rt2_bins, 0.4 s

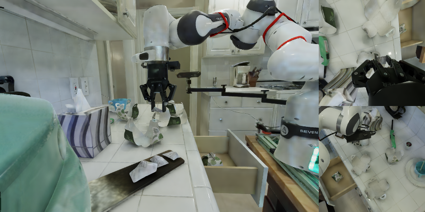R 495 -13 316, -1 2 -100, -96 27 1, 40. Camera 428 550 450, 11 -97 -21, -99 -11 -2

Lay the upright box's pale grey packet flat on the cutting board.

0 135 166 129 127 127 110 198
